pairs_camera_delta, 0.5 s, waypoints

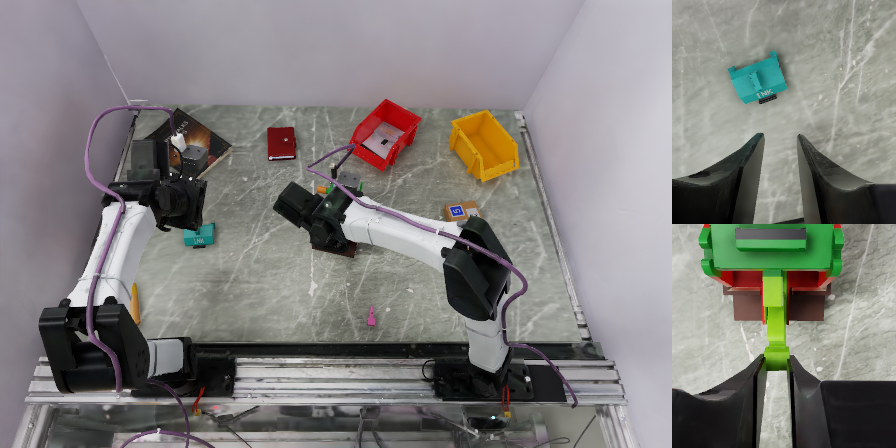R -7 33 974, 10 -6 99, 97 21 -9, 18. L -301 -12 936, 12 -4 99, 97 23 -10, 29. Camera 953, 3 -52 -85

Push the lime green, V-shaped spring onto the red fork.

R: position x=+0 y=-7 z=+0 rotation rx=+1.5 ry=+0.3 rz=+0.5 grip=-18 | L: position x=+0 y=+0 z=+0 grip=+1
